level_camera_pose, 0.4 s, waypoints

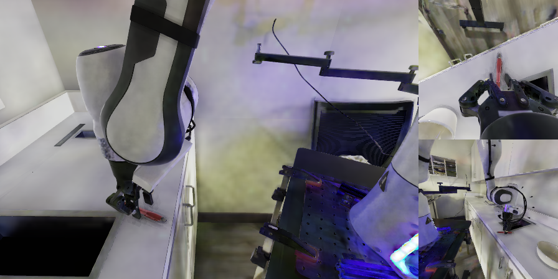R -155 389 322, 1 100 1, -41 1 -91, 39. Camera 412, 0 53 85, 100 0 0
R461597330501600501459501409039

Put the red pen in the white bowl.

R460599331500600500459500409039
